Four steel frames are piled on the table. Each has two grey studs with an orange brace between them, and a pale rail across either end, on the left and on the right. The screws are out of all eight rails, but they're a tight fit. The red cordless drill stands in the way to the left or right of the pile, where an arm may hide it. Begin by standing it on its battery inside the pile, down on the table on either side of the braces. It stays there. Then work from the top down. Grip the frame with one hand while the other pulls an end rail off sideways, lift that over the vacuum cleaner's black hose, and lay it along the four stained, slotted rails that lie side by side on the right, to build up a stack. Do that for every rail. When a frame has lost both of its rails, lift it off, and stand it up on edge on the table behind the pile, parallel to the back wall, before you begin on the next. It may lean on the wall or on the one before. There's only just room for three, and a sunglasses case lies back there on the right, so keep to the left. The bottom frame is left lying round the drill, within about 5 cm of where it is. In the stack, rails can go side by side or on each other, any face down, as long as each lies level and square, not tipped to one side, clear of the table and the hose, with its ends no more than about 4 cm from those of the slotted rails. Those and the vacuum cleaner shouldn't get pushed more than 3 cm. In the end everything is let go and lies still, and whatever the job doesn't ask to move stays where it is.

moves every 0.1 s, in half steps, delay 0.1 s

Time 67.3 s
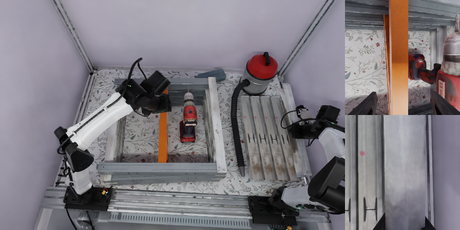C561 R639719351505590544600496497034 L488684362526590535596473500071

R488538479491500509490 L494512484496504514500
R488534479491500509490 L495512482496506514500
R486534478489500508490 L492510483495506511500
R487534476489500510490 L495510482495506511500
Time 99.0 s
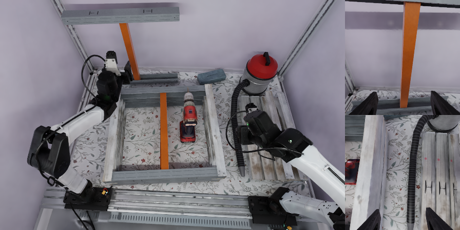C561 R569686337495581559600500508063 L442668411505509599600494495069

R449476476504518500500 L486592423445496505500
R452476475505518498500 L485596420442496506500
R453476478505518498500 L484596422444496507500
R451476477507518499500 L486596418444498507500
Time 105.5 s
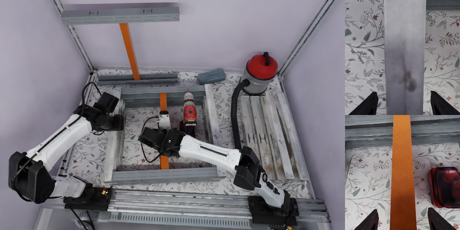C561 R489710347493574567600504505068 L432711354500595532600499504069

R500516500499500497460 L500514496495502502460
R500506500500500500460 L498506495497500501460
R500504500500500500480 L498506495497500501476
R502504501500502500480 L498506495497500501477
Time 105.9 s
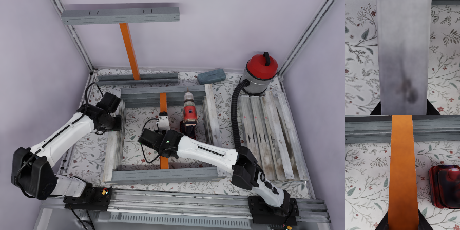C561 R489713347495575566600502506030 L432713355499595530600500504035

R502504501500502500481 L498506495497500501477
R500504500 L498506495
R500500500 L476504491496500503490
R500494500501502503490 L454504485496498505490
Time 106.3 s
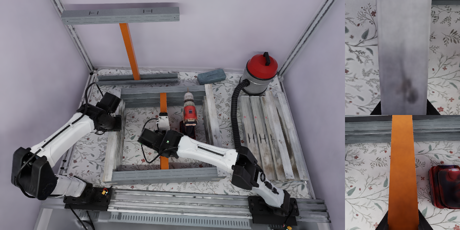C561 R489713347495575566600502506030 L432713355499595530600500504034

R502494501 L437502479495498506490
R502494501 L416502472496498509490
R502496501 L419502471495498529490
R504496502 L425502471494498550490
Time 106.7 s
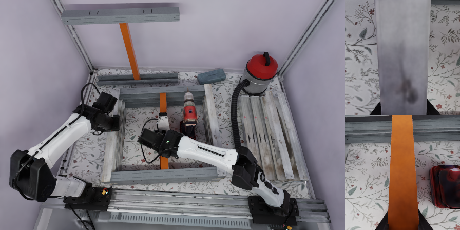C561 R488713346494575566600503507030 L431712354503596529600495504034

R509496504 L432502481495498566490
R511496505 L433500482496498580490
R510494507 L434500489496498551490
R510496507 L431500492497496521490
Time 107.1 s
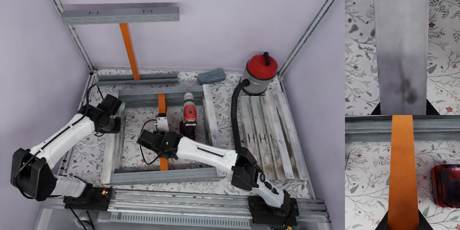C561 R487713346493575566600503508030 L430713353490595529599509504034

R509496504 L432502494495496496490
R509496504 L429502495496496480490
R507496503 L434502489496498505490
R507496503 L450502485496500531490
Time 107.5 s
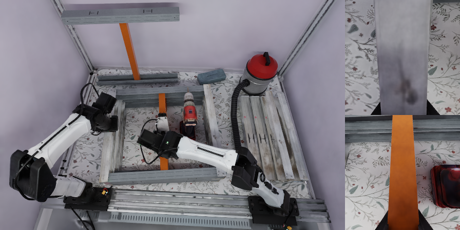C561 R487713346493575566600503507030 L426713354497596529600501507033

R507496503 L465500481496506556490
R507496503 L474500481494508568490
R505496504 L467500486495506539490
R505496504 L454502489493500510490
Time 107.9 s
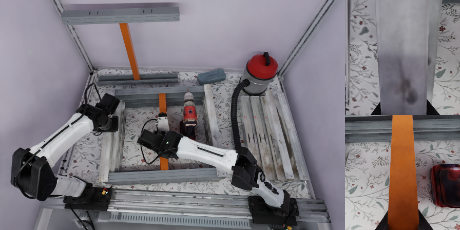C561 R488713346494575566600502506030 L425712354484594530599514507033

R503496504 L451504492492502485490
R501496503 L452504493494504471490
R500496500 L467502486494508493490
R495496497 L486500478492518521490
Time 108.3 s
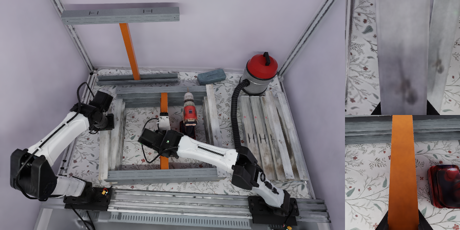C561 R489713347496575566600502504030 L420713356490595529599506515033

R494496495 L501498474490522544490
R494496495 L496500471488518558490
R495496497 L477502478488510534490
R495496497 L456502481489502508490
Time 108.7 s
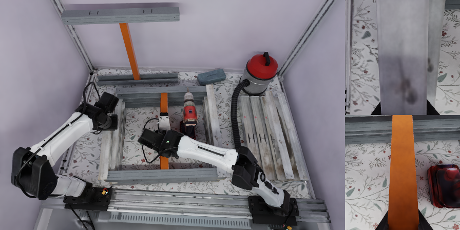C561 R489713347495575566600502504030 L425712356484593532599515506033

R495496497 L445502485489498481490
R495496497 L446504488491500467490
R493496497 L469502481491510491490
R493498497 L493500477491518518490
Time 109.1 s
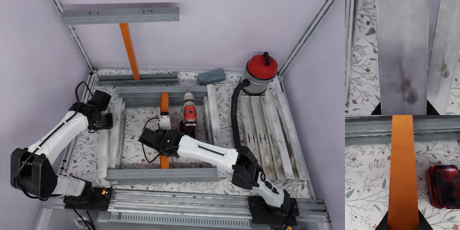C561 R490712347496575566600503503030 L418713357489595529599507516033

R493498497 L507496475491522542490
R491496496 L503496470489518557490
R491496496 L482500478489510532490
R492496498 L460502486492500503490
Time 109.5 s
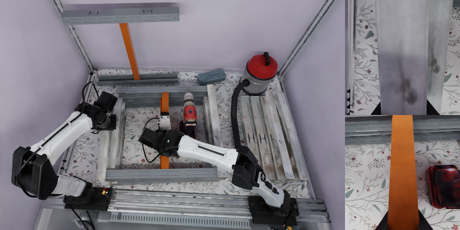C561 R490713347496575566600502503030 L423712356482593531598517506033

R492494498 L451504490491496476490
R492494498 L454504494492498461490
R492494498 L481502489495504482490
R492494498 L509496486498510508490
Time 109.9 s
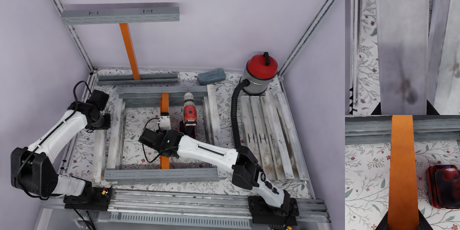C561 R490713347496575566600502504030 L415713357486595526599511511033

R492494498 L522496482500512533490
R492494498 L516496479498508547490
R492494498 L488498488497498525490
R492494498 L465496499499490502490
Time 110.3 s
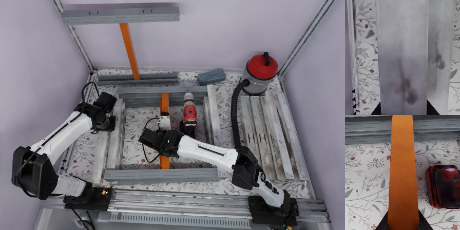C561 R490713347496575566600502504030 L421714355481594528598520501033

R492494498 L459488507501488487490
R492494498 L470482508503492479490
R492494498 L486478507503500475490
R492494498 L492476507505504471490
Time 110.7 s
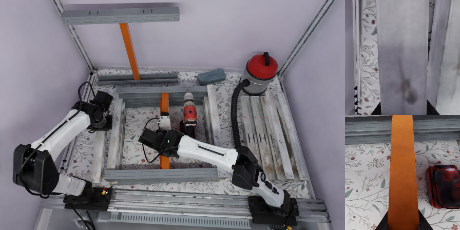C561 R490713347496575566600502504030 L416715356481595525598518507033

R494494499 L493474510506504469490
R494494499 L498474508507504475490
R494494499 L504476506508506484490
R494494499 L506476505508506488490
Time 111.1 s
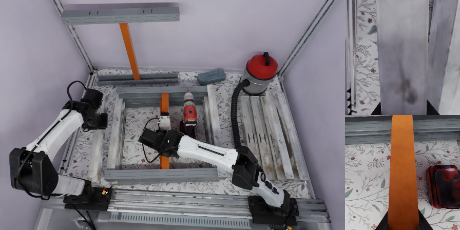C561 R490713347496575566600502504030 L414714356492597524599506508033

R494494499 L505478504508504493490
R497496501 L503478504507504494490
R500496504 L500478504509502495490
R500496504 L498480504508502497490
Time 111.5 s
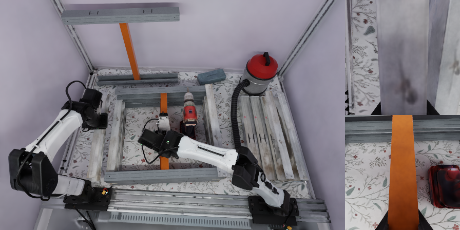C561 R489713347495575566600502506030 L415713356495597525600504506033

R500496504 L498486504
R500496504 L498494504
R500496504
R500496504
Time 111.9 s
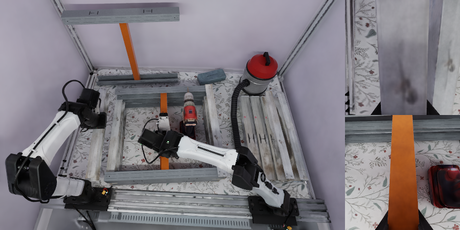C561 R489713347495575566600502506030 L415711357496596528600502506033

R500496504
R500496504
R501496503
R499496502
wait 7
R521518497495500487526 L501486503499498493490
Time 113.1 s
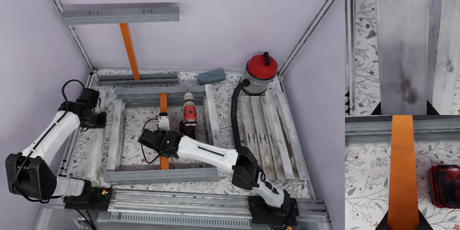C561 R489712347494575566600502506030 L415711357496596528600502506033

R542538495491498472526 L500468504500498487490
R543528485491496472529 L504440506502498477490
R553530472489494462507 L508424502499500469490
R556528466489494462500 L513432491497504470490
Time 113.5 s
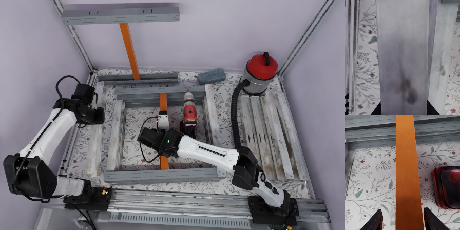C561 R487710347492574567600507504059 L414705361501595532600496509033

R555488449489494473510 L524430487495506464490
R553452430490492484510 L533434482493506459490
R550426426489490499507 L543428483493506453490
R549420433487488509500 L550426488495506449490
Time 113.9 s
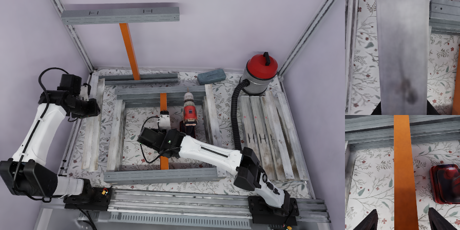C561 R488704344490574567599512503070 L415692363515592535598480509033

R552442447485486513500 L563428488495506445490
R545468461484486515500 L574432488495504440490
R535490468482484514500 L585436489497502437490
R530492474483484517500 L591436490496500434490
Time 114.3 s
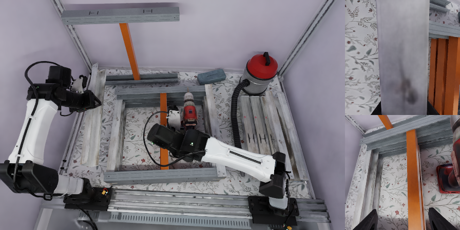C561 R490682337469569566593535506071 L421680364535586538591460506033

R533494482483484518500 L599438491498500433490
R534498483483484517500 L605434497503500433490
R534502485483482517500 L615434501507500433490
R531510486483482517500 L622438495509502434490
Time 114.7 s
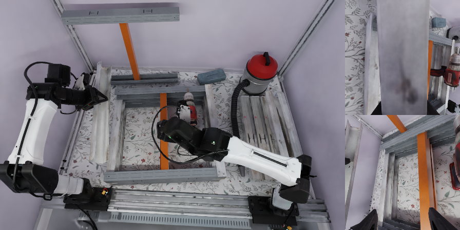C561 R493670335451562562582557508071 L431674365554575539578438510033

R528522487482480516500 L621446491509502434490
R523528489482480516500 L620446494508500435490
R519530491483480517505 L618446498510500436490
R515534492484480519505 L616444502512500437490
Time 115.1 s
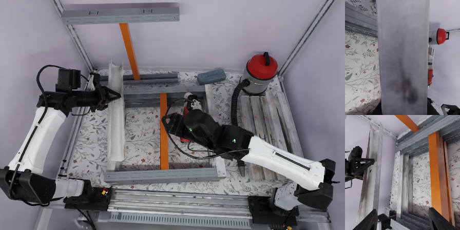C561 R497660335436552557567574508071 L446671365570558542560421510033

R513540495484480519505 L616444502515500436490
R511540496485478522500 L612440502516500437490
R508542502485478522500 L610434501518500438490
R505546503485478522500 L607428504520496439490
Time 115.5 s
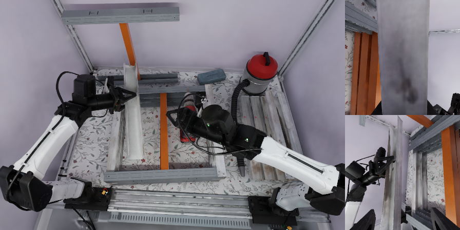C561 R500655336424539552549587508077 L463670366581540543539409510033

R503548504487480523505 L601426506522494440490
R501552503488480521505 L591432508519494440490
R498556499490482513500 L568446510516494452490
R498556499490484506500 L554456508513494458490
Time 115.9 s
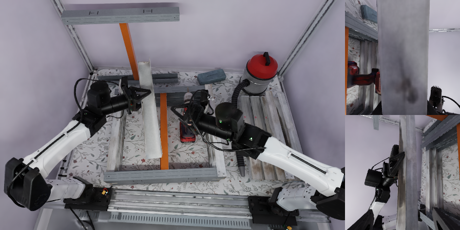C561 R502652338415524547530595506081 L478665366588518545517402505033

R496558498493486501500 L544456505513492462490
R500566500492488498500 L542458500514494465490
R502574501492488494500 L537464496512496470490
R502578501492490489500 L530470492510498474490
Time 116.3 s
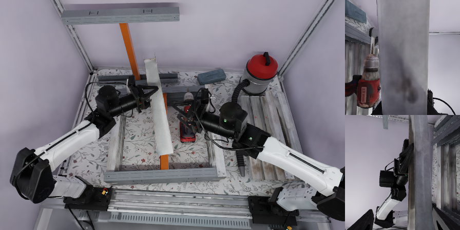C561 R501649339411514544518598506081 L486662368588505548504400503033

R500578500493492486500 L519472491508498477490
R501580498493492486500 L515476492509498480490
R502582501493492486500 L515480492507498481490
R504586502492492485500 L519484489507498481490
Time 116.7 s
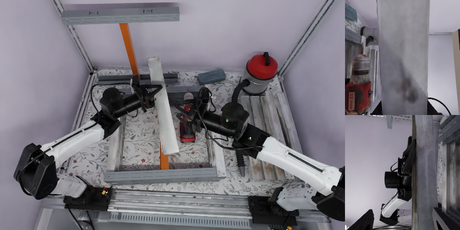C561 R502648339410509542513599505081 L489660369587498549497400501033

R503584504492492485500 L521486488507500481490
R501584503492492483500 L519486487506500483490
R500586500493494481500 L512486488507500486490
R500588500495494478500 L504484486506500487490
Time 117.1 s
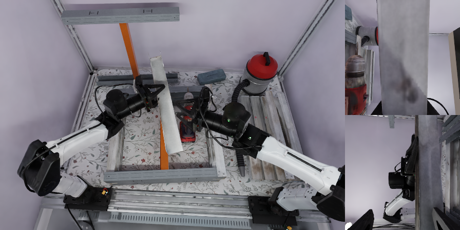C561 R502647339409506541508600505081 L492660369587494549493400501033

R500592500493494477500 L502482486507500490490
R500592500494494475500 L500486487507500490490
R499584502493496477500 L502486486506500492490
R497562501496496480500 L500486487506500492490
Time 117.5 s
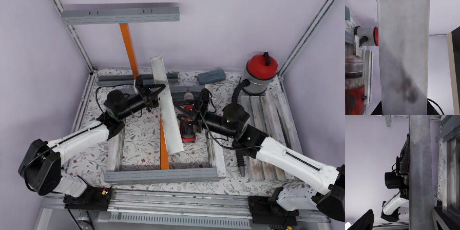C561 R502652339409509540511599503081 L492660369586493550491400500033

R497540501498498486500 L501484489505502494490
R496528503500500491500 L499484493505502494490
R496522505498500495500 L497486496
R496518505 L500490496
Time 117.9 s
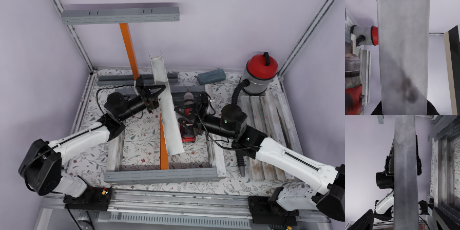C561 R502657339409514538517599503081 L492659368586489549489401499033

R497510505 L499498497
hold
R500494500
R500494500
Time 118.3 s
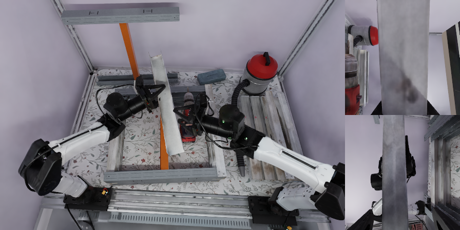C561 R502659339409516538518598502081 L492658368586488549488401498033

R500494500
R500494500
R500494500
R500494500
R500494500
R501494498
R500494500
R500494500
R500494500
R500494500
R500494500
R500494500 L508500488499502502490
R500496500 L517500477499506502490
R501496498 L536500457499512502490
L550500442500518500490
L557502432499520502490
L556504433499520502490
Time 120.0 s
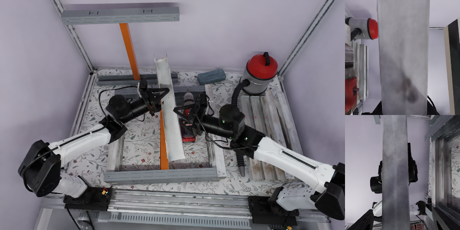C561 R502659340409516538518598502081 L497658362589489544488401499033

L545502446500516500490
L536500455500512500490
R501498498500500500490 L521500474500508500490
R501498498500500500490 L511500490
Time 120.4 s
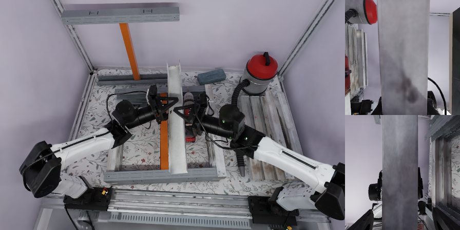C561 R502659340409516538518598502080 L505658352593489534488401500033

R500498500500500500493 L505500498
hold
hold
hold
R500498500500500500460
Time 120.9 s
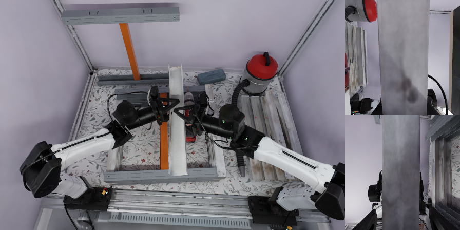C561 R502659340409516538518598502072 L505658351594489534488401501033

R500498500500500500460
R500498500500500500460
R500502500501502498475 L501496503
R500500500501502498476 L501494503
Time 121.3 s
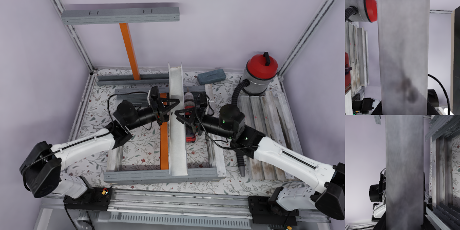C561 R502659339409515538517599501035 L505659351594490534489401500033

R500500500501500498476 L501494503
L502494501
L502494501499500497539
L502494501499500497539
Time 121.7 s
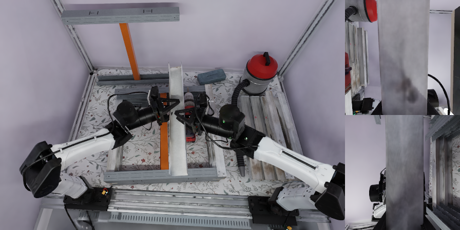C561 R502659339409516538517598501035 L505659351594490534489401500036

L502496501501500498533
R498486499505500504490 L501508503
R497482501506500505490 L501510503
R497482501506500505490 L501510503
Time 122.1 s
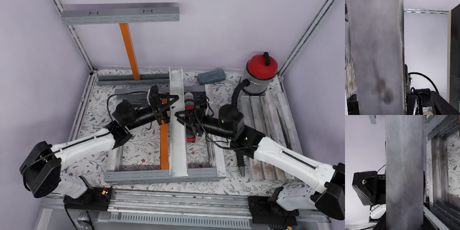C561 R502661339409519538520598499035 L505657351593487533486401500070

R499482502506500505490 L503510504
R514484502505500503490 L488512497
R531484504 L473514492
R562486505504500497490 L449520482498500508505
R588490506504502491490 L424526473499500513505
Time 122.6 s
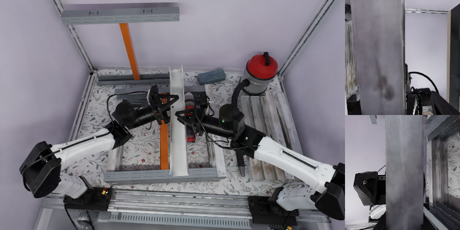C561 R504660340409518538520598501035 L505657351593487533486401500070

R597498501502500486490 L413532474498498514500
R596512494499498473490 L427544481495500529500
R592528492495496460490 L450562490492502545500
R564540490491494463490 L473572496489502543500
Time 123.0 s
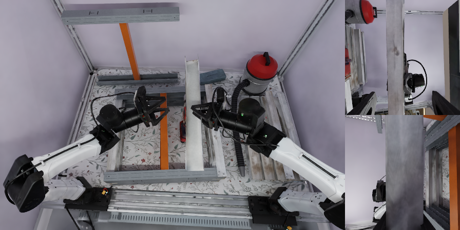C561 R518656343412521543525597504035 L493654347593488534489401497073

R566530491492496461490 L484574501488502545500
R572520488495494458490 L488564503490504544500
R589514489495496454490 L485554504492504545500
R600508490497498450490 L482550505494502546500
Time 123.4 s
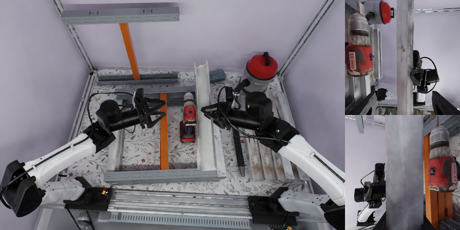C561 R528660344418539542543590501035 L492660347594506534507400500073

R602516486495496449490 L482558505491502547500
R600528481492496446490 L483566503490502550500
R602540481490496447490 L481572507490502550500
R602548486488498446490 L482578509487500551500
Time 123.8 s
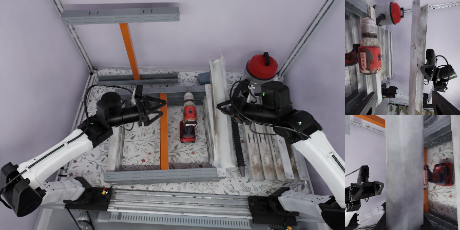C561 R543657345428553545561579503035 L491660348592521532522403499073

R602556490486500445490 L480584510486500553500
R602560495484500444490 L478584509486498553500
R603558493485500447490 L479578508490498550496
R605554492487500448490 L478576505489498548500
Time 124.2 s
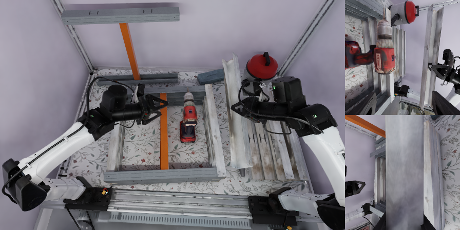C561 R557660346443568545577563502035 L491665349587538531540408500073

R591550490488500455490 L480570500489500541500
R589548489487500456490 L483566499490502540500
R590548492486500458490 L484564497490502540500
R596548494486502458490 L486558496491502538500
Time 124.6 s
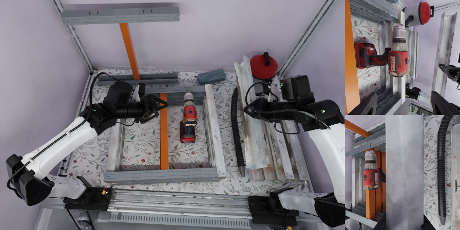C561 R570665347458579546589547501035 L489669351580551532554416502071

R597550495486502458490 L485558495489502537500
R598552493488500459490 L482560496489502537500
R596554492487500461490 L482560496489502537500
R596564492485500462490 L482560496490502540500
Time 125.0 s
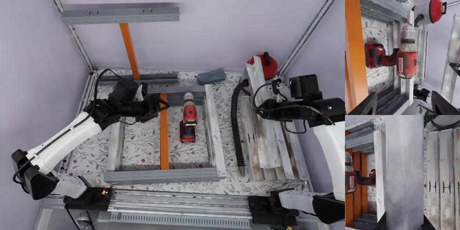C561 R583668349473584547595530500035 L489672352573561531563423502071

R595574487482502463490 L483560494490502540500
R586574485483502466490 L481558493491500538500
R581578487486500469490 L480562495489500541500
R577578492491500472490 L478564496490500544500
